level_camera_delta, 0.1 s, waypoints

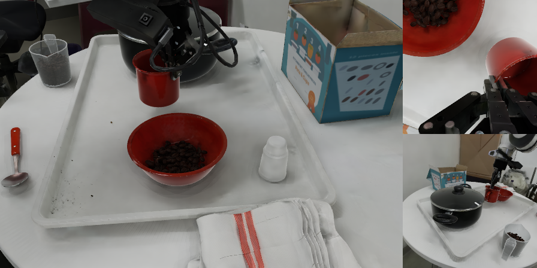R -50 328 601, 3 98 21, -79 -10 61, 5. Camera 442, 0 62 79, 100 0 0

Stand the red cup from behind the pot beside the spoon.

R461493497497499500496
